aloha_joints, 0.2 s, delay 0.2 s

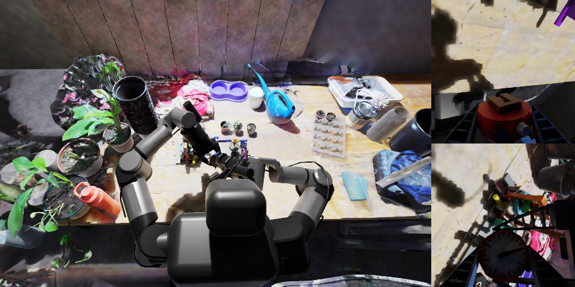R joints -62 -54 41 -138 -54 79 -136, 375 6 203, 49 50 -71, 49 51 71, 54. L joints -91 45 -62 -69 123 88 26, 380 9 197, -29 -47 -83, 38 -86 35, 54. Camera -89 27 1154, 51 -2 -86, -3 -100 1
[-1.585, 0.792, -1.075, -1.203, 2.144, 1.539, 0.451, 0.53, -1.090, -0.937, 0.711, -2.416, -0.945, 1.376, -2.369, 0.54]

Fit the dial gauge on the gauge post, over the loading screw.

[-1.585, 0.792, -1.075, -1.203, 2.144, 1.538, 0.452, 0.13, -1.096, -0.935, 0.712, -2.413, -0.948, 1.378, -2.367, 0.66]
